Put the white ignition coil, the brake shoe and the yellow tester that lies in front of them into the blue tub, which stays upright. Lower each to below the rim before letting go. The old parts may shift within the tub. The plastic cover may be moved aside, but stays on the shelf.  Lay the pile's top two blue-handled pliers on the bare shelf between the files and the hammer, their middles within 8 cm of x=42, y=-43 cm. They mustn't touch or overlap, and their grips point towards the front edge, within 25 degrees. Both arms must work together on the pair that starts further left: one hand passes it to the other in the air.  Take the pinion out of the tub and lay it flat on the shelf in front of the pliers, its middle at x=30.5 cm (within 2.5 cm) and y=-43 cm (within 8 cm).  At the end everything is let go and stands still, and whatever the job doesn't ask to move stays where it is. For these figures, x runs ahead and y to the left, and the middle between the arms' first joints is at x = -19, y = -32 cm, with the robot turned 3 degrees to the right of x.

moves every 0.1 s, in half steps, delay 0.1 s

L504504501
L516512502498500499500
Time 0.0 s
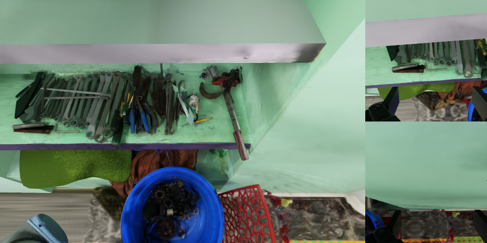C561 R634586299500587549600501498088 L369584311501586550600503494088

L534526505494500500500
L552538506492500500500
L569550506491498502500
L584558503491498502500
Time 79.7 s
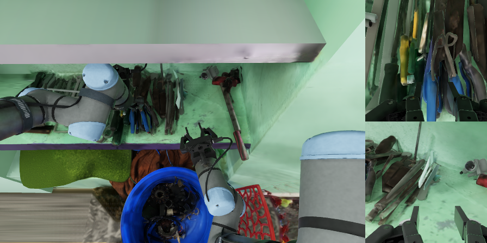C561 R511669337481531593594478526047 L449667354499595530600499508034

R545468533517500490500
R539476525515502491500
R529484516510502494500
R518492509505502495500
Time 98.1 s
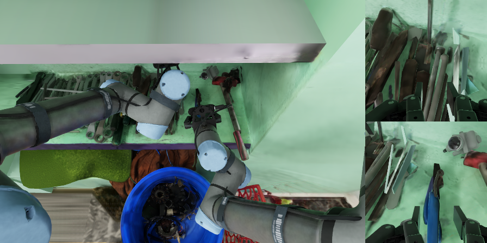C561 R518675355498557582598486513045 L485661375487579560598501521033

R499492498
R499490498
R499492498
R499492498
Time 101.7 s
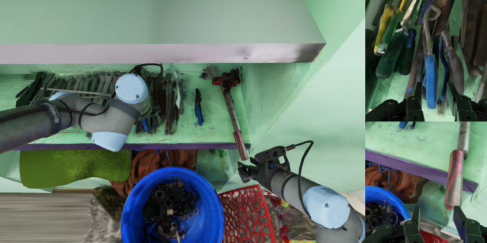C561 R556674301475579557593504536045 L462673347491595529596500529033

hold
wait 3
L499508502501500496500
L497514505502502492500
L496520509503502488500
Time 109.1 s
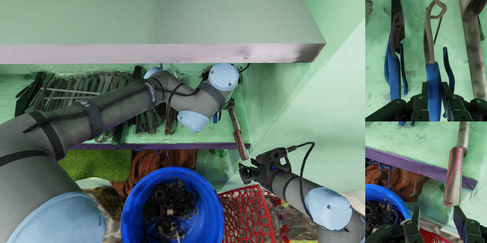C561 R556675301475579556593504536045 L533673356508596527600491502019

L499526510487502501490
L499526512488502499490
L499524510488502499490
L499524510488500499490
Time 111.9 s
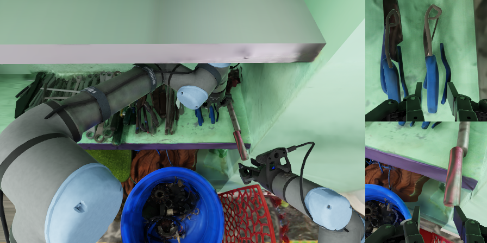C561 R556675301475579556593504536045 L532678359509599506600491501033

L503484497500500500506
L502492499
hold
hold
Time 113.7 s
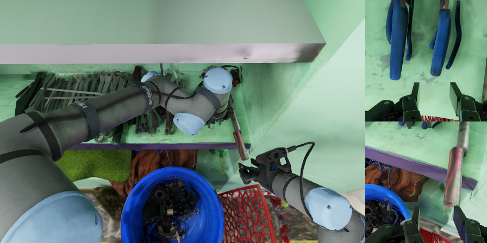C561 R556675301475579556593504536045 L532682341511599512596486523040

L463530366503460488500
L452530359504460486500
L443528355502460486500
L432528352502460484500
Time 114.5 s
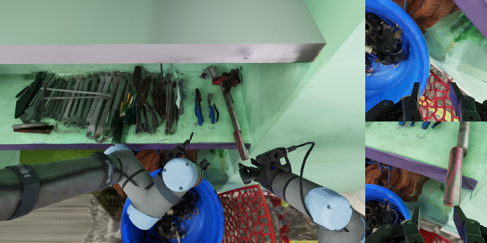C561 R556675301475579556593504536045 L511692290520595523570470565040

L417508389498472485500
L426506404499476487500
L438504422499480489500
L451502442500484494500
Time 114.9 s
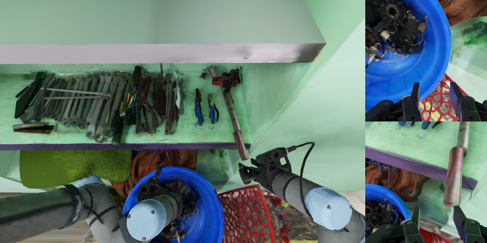C561 R556675301475579556593504536045 L497693271524593526555465576040

L468502465499490496500
L485500486
L497500497
hold
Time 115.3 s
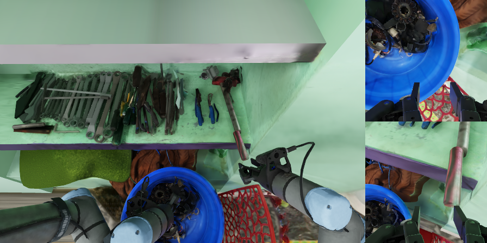C561 R556675301475579556593504536045 L492693265525593527549464579040

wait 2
L504504501
L515518506
L534540513499502504500
L553566520498502506500
L566590524498502508500
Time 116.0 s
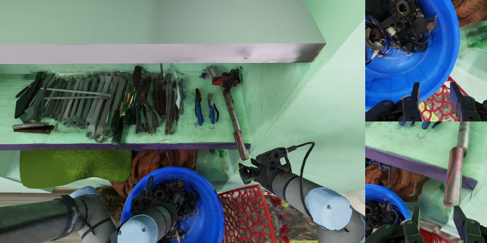C561 R556675301475579556593504536045 L496697266524593527550464579040

L574616524498502508500
L577640520497502510500
L577666512497504512500
L570688502497504512500
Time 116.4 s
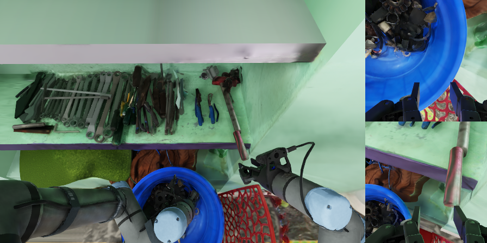C561 R556675301475579556593504536045 L510718271520595525553468579040

L560708493497504512500
L544720483497502512500
L526728472499504512500
L508726461499504512500
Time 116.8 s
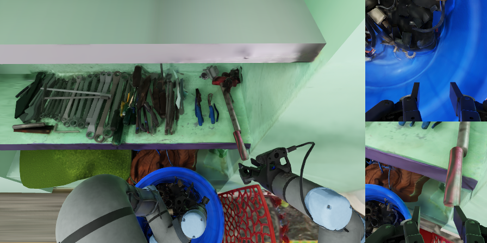C561 R556675301475579556593504536045 L520755269513596523557473578040

L491716454499504510500
L477698453499502510500
L467676452500502508500
L466646458500502508500
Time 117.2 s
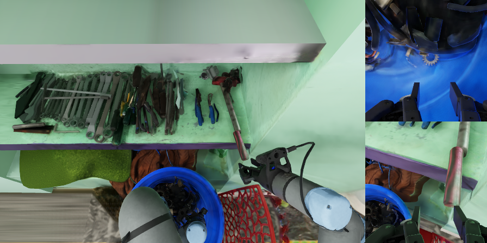C561 R556675301475579556593504536045 L519793262508597523560477577040

L470610465500502506500
L479566478
L487532488
L495510497
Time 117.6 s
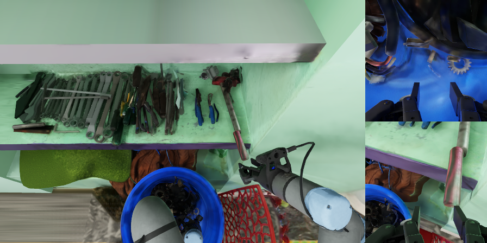C561 R556675301475579556593504536045 L515811256504597523561479576040

L496504499
hold
L496502499
L496502499
L496502499
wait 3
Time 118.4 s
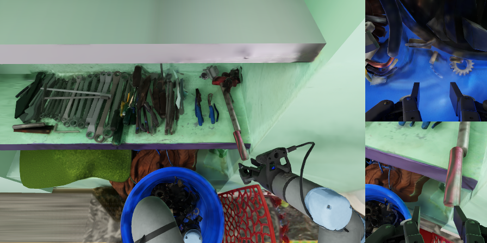C561 R556675301475579556593504536045 L514812256504597523561479576040

hold
L504504509500498500500
L508508517502494501500
L512512526504492499500
L512512526506490500500
L511514528506490500506
L514512526506490500506
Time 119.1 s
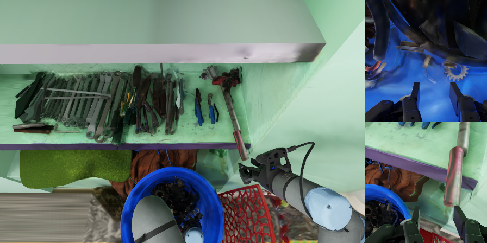C561 R556675301475579556593504536045 L516814260503597526558477578040

L513514528506490500506
L512512526506490500500
L511514528504490501500
L512512526504490501500
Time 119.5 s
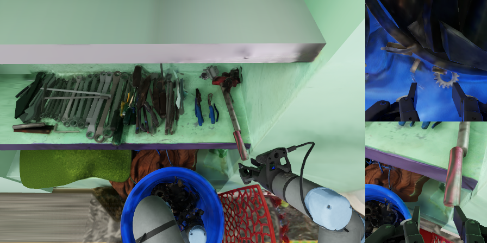C561 R556675301475579556593504536045 L518816265501595530553474581046

L511516528504490499500
L510518525506490500500
L507522520504494499506
L506524516502496501506
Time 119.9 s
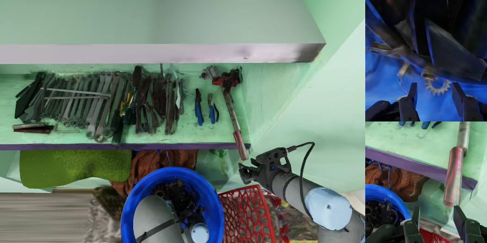C561 R556675301475579556593504536045 L519819270500595532548472583046

L503528513500500500506
L503530513
L500526508
L502520507
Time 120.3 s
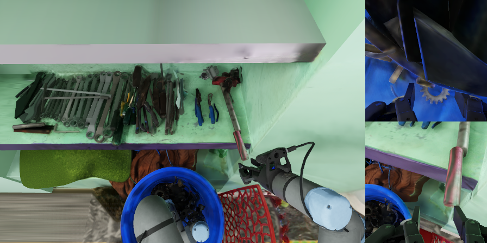C561 R556675301475579556593504536045 L520824272499594533548471583052

L502514507
L502512507
L501508502
hold
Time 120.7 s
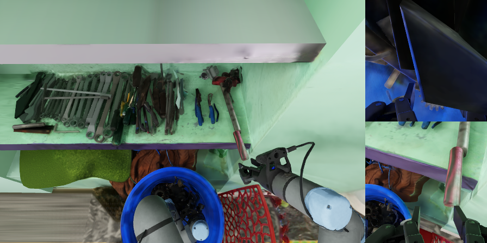C561 R556675301475579556593504536045 L520827273499594533548471583052

L502500501500500500484
L502500501500500500484
L502500501500500500485
L502500501500500500492
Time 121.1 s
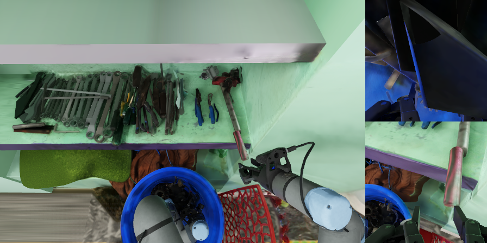C561 R556675301475579556593504536045 L520827273499594533548471583044

L502500501500500500492
L502500501500500500492
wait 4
L503494497
L502490492
L503488488
L506486491
L506484491
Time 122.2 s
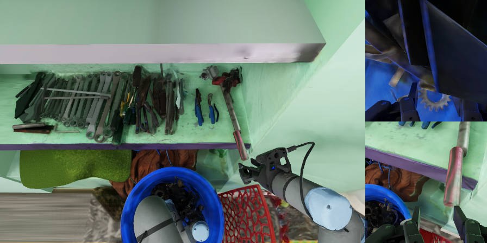C561 R556675301475579556593504536045 L520826272499595533548472583044

L506484491
L505486489
L507486487
L506488485
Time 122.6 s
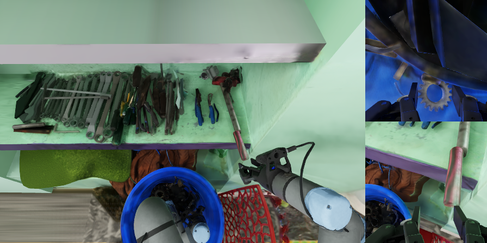C561 R556675301475579556593504536045 L520825270499594533548472583044

L507488483
L508484484
L510476484
L508472486
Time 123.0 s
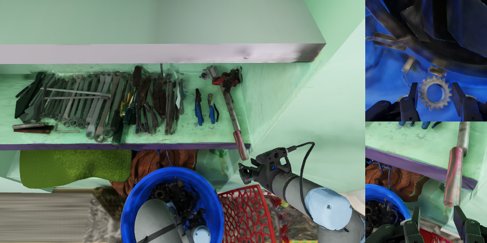C561 R556675301475579556593504536045 L521823267499594533548472583044

L504472485498502499490
L496476482496506499490
L492478481494510498490
L490482483494510498490
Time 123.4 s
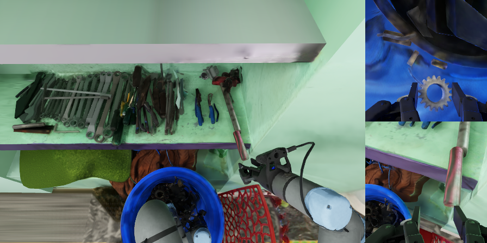C561 R556675301475579556593504536045 L520819264500595531550473583044

L491484487496510499490
L494486490496508499490
L497490495
L497490495498504499490
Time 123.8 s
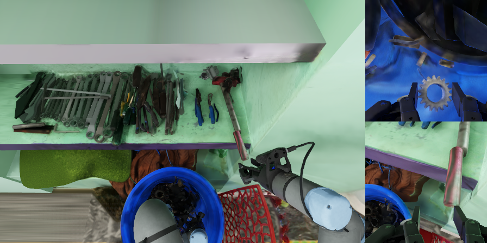C561 R556675301475579556593504536045 L518817261501596528554475580044

L497490495498504499490
L496490493496504499490
L497490495496504499490
L497492495
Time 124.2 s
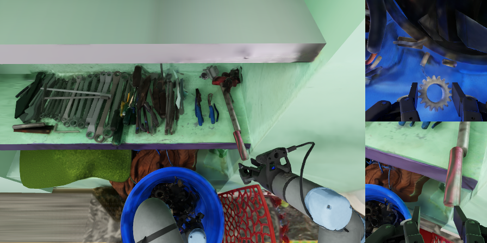C561 R556675301475579556593504536045 L517816260502596527556477579044

L494488492498506499490
L491484487496510499490
L490482485494510498490
L491484487494508498490
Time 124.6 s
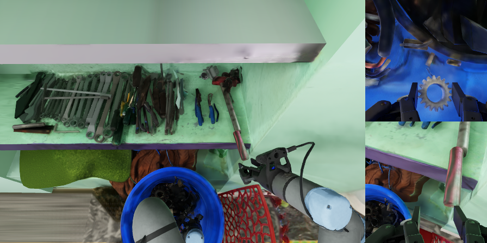C561 R556675301475579556593504536045 L515814258503597524560479577044

L497490495
L501494498
L503496503
L504496501
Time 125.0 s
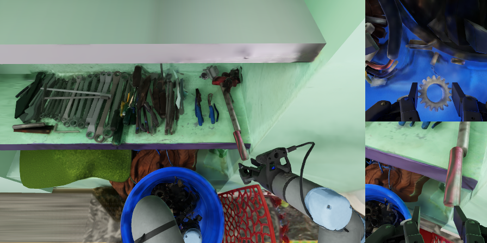C561 R556675301475579556593504536045 L514813256504597522562480576044

L504496501
L504496501
L504498501
L502498501
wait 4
L501492502
L510466509501502498490
L522428520501506498490
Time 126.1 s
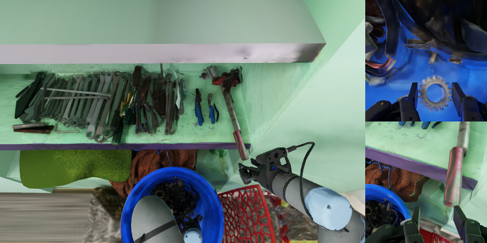C561 R556675301475579556593504536045 L515811257505597522562480576044

L529388530501508496490
L532354537501510496490
L525326540501512496490
L516302540501514496490
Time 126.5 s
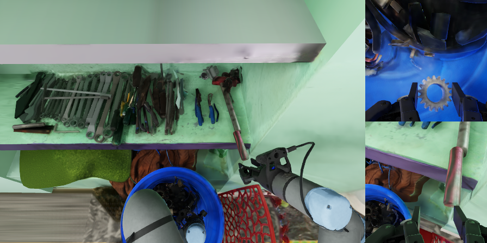C561 R556675301475579556593504536045 L519791262508597523565478573044

L503286536502514494490
L488280528502514492490
L470282519504516493490
L454288509503516495490
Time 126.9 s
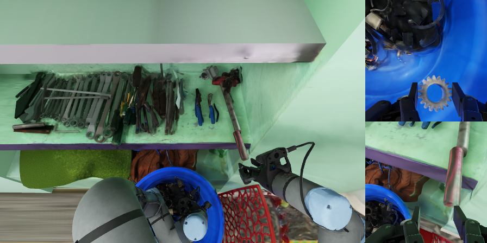C561 R556675301475579556593504536045 L520752268514596523570474566044

L438302498503516495490
L429322487503516495490
L425344480505516495490
L424368476505514495490
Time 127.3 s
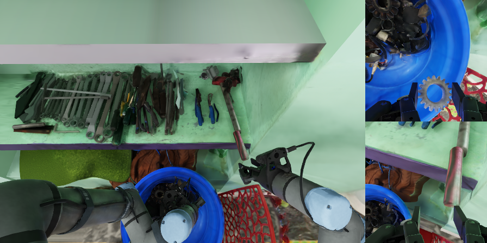C561 R556675301475579556593504536045 L509717267520595523576470558044

L429392473505510495490
L436420475503508497490
L452444479502506499490
L470468488
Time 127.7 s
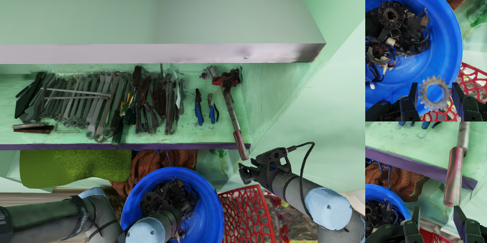C561 R556675301475579556593504536045 L496698262524594525578467552044

L487488494
L496500499
hold
hold
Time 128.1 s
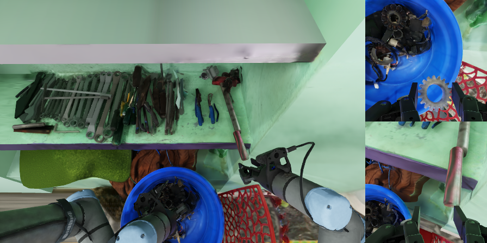C561 R556675301475579556593504536045 L494695261524594525579466551044

hold
L506500510502504501490
L523498539505508505490
L547492581512514511490
L569486624516518519490
L582480652521522524490
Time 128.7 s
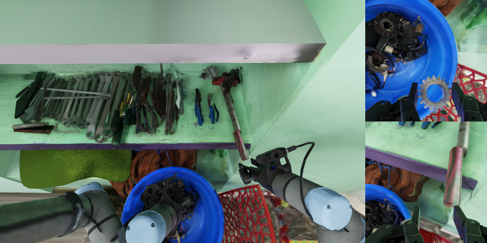C561 R556675301475579556593504536045 L499694270521594527583468545044

L587474672521526528490
L586468684523528531490
L580464684520530532490
L569462677518528534490
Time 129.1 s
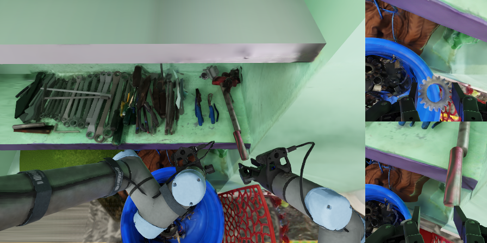C561 R556675301475579556593504536045 L514689301510592537594479527044

L555460659516526533490
L541462635513520528490
L529470603508516523490
L516480564505510514490
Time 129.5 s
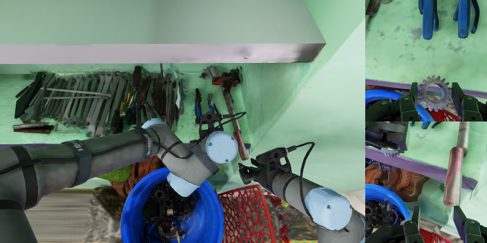C561 R556675301475579556593504536045 L524682328499589545599496511044

L507492529502506507490
L500498506
hold
hold
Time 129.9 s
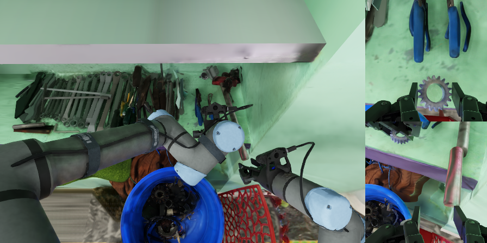C561 R556675301475579556593504536045 L525681334497588547600500507044

hold
L501508504
L500518506
L500526508
L499528510
L500526508
